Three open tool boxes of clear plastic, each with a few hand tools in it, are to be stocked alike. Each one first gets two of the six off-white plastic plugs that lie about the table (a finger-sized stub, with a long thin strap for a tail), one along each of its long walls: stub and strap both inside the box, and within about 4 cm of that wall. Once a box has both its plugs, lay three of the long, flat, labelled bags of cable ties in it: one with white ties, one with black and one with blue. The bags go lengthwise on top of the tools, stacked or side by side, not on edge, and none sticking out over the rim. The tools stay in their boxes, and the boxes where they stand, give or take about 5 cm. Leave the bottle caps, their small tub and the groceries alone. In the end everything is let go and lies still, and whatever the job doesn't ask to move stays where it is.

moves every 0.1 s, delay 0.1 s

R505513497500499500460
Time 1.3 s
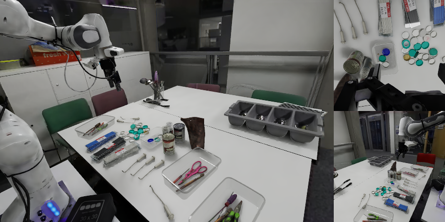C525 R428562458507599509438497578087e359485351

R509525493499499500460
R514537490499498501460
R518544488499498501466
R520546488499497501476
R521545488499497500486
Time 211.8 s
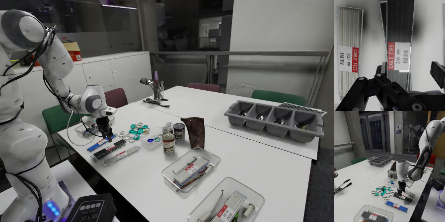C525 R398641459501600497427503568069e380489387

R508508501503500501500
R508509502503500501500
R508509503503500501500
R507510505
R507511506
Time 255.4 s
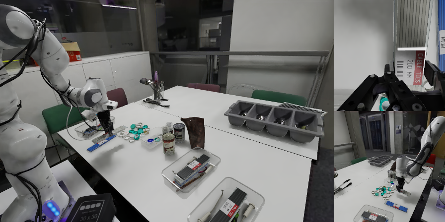C525 R400632465501600501427500569048e377487382

R469509548499494501490
R468509549499494502490
R467509549499495502490
R467509549499495502490
R467510549499494501490
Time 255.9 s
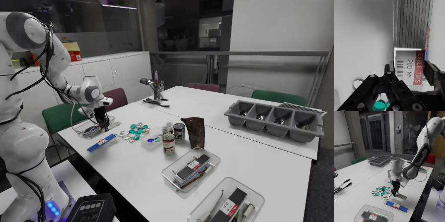C525 R389632478501600501422501563048e377490390

R466510549499494501490
R466510549499494502490
R465511550499495502490
R466511550499495502490
R465512550499495502490
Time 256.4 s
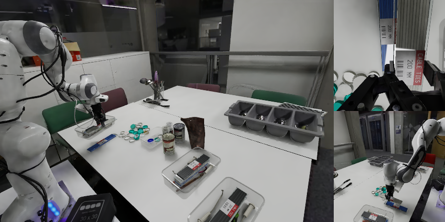C525 R377631493502600501418501557048e377494399

R464512550499495502490
R464513549499495502490
R464514549499495502490
R464515549499495502490
R464516550499495502490
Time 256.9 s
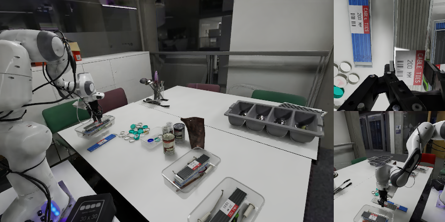C525 R366631507502600500414501552048e376500408

R472516539499496502490
R474518536499497502490
R476519533499498502490
R477519532500498502490
R481517526
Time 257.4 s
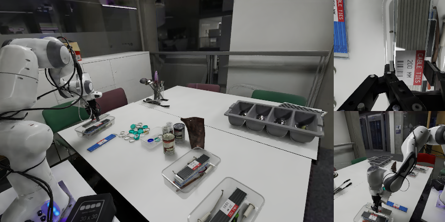C525 R358633518501600500412501548048e374507416

R484520521
R487522517499499501490
R489523515
R490523512
R491522510
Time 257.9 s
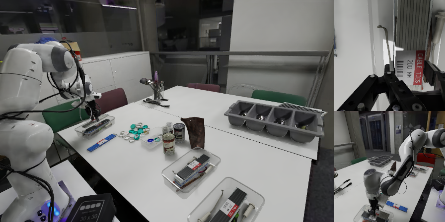C525 R354637522501600500412501547048e373512421

R493519509
R494518509
R494518509
R494518509
R493518509
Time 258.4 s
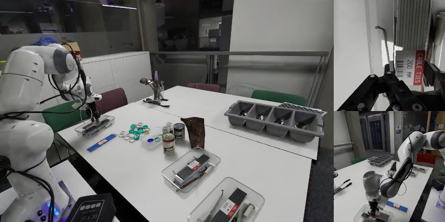C525 R354640522501600499412502547048e373514422

R493516509
R493514510
R493513510
R494512510
R494512510
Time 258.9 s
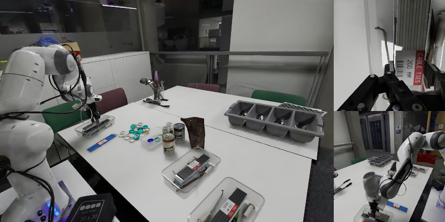C525 R354641522501600499412502547048e373515423

R494511509
R496509507
R498505504
R500501502
R500498500
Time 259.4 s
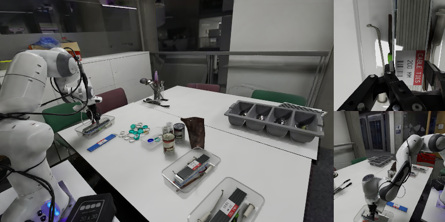C525 R352645524500600500412500547048e373518425

R500497499
R500497498
R500498498
R500498498
R500498498
R500498498
R500498498
R501498498
R501498498
R501498498
R501499497
R501500497
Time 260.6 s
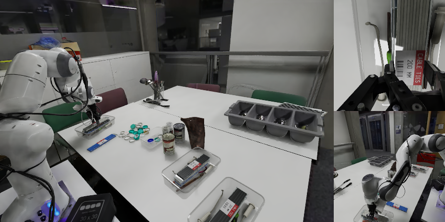C525 R352644525500600500412500547048e373518425

R501500497
R501500497
R501500498
hold
hold
R500500500500499500521
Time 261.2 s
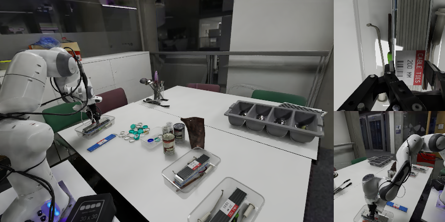C525 R352644525500600500412500547048e373517425

R500500500500499500521
R500500500500499501521
R500500500500499501514
R501486498500500501505
R501473496
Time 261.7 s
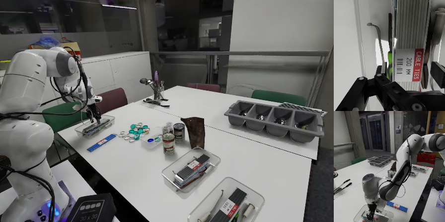C525 R353644525500600500412500547069e373516424

R507467485
R512467473
R517475460498501501500
R519483453498502502500
R519490450498503503500
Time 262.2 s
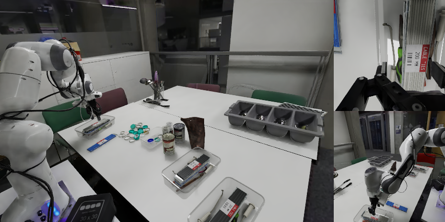C525 R358634520502600501412502547069e374509418

R518493451499503503500
R518496452500503503500
R517497454501503503500
R517499455501503503500
R518500455502503503500
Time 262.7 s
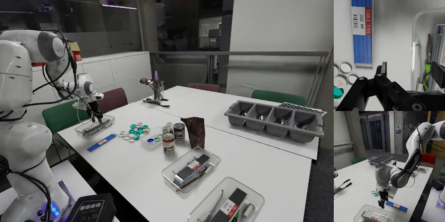C525 R367633502503600499413503550069e376500407

R518503457502503503500
R518506458502503503500
R516512461501503503500
R514516467501503503500
R509514477502502502500
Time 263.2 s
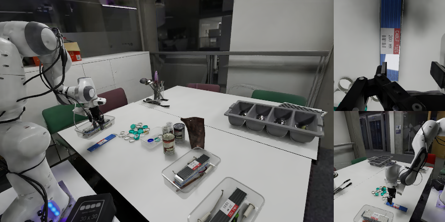C525 R376636486502600498415503553069e377494399

R506516486502502502500
R503516493502501502500
R503515497
R503515500
R502515503
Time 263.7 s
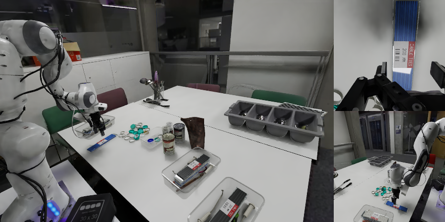C525 R378641478501600499416502554069e378494398

R502515505
R501515507501501501500
R501515508
R501515508
R500515509
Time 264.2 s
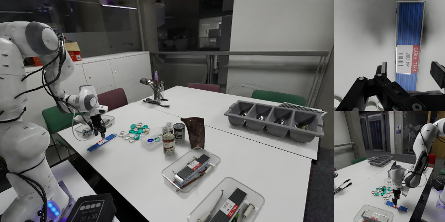C525 R379645477501600499416501555069e379495399

R500512509
R499509509
R499507510
R499506510
R499505510
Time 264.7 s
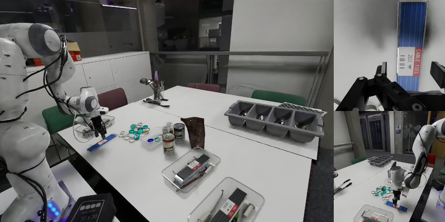C525 R379647477500600499416501554069e379496401

R499505510
R499505509
R499504508
R499503506
R499501504
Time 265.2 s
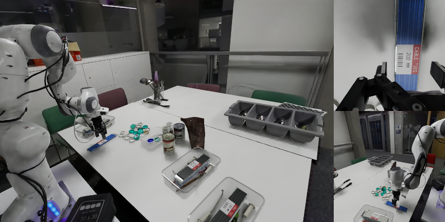C525 R379648478500600500416500555069e380497402

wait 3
R501499498
R501499498
R501499498
R500499498
R500499498
R500499498
R500499498
R500499498
R500499498
R500499498
R500499498
R500499498
R500502498
R499505498
R499507498
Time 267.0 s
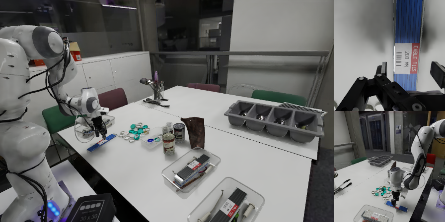C525 R379649479500600500416501555069e380497403

R498509499
R498512500
R498514502
R498514503
R498515503
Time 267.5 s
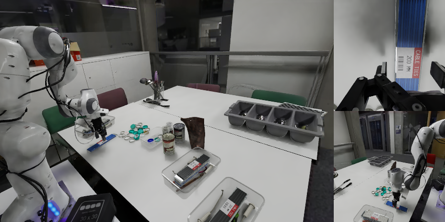C525 R379651478501600499416501555069e380498404

R498515504
R499515504
R499516505
R499514505
R499511506
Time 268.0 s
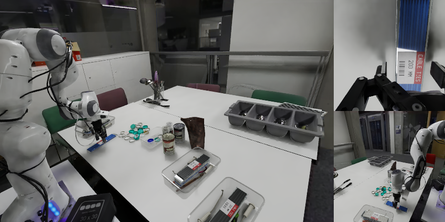C525 R379654477501600499416501555069e380499406

R499508507
R499506507
R499506507
R499506507
R500505507
